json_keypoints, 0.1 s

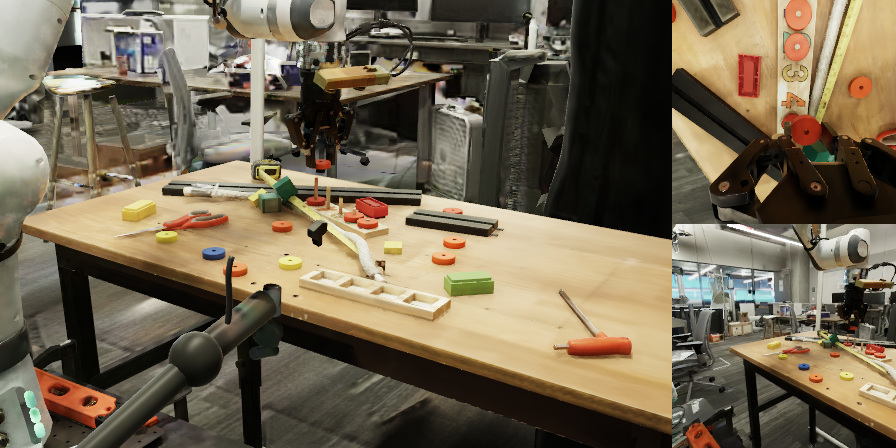R 709 26 105, 2 0 -100, -94 34 -2, 35. Camera -446 -809 437, 78 54 -30, 57 -82 0
{"arm": {"points": [707.1, 26.1, 224.6, 735.3, 16.7, 105.1, 683.1, 35.5, 104.2]}}

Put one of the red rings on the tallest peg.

{"arm": {"points": [723.9, 42.5, 218.1, 739.0, 36.4, 98.1, 708.7, 48.1, 98.1]}}
